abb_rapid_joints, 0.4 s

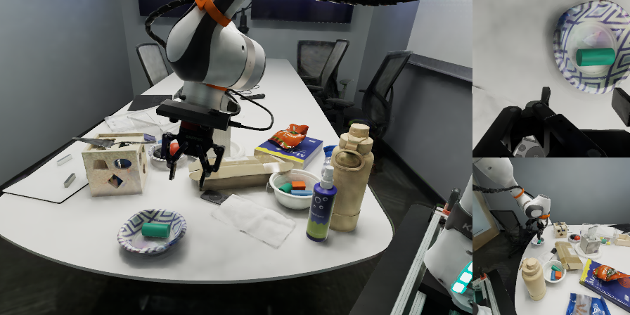R joints 39 19 -18 -126 39 144 44, 521 239 135, -1 29 -96, 82 55 16, 67. Camera 71 567 467, 60 -66 -44, -73 -68 3
MoveAbsJ [38.6,19.2,-18.0,-125.6,38.6,144.0,44.3], vmax, fine, tool0;
g_MoveTo 66.8;

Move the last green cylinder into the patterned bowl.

MoveAbsJ [27.0,13.6,-17.7,-133.1,55.8,136.7,25.5], vmax, fine, tool0;
g_MoveTo 67.1;
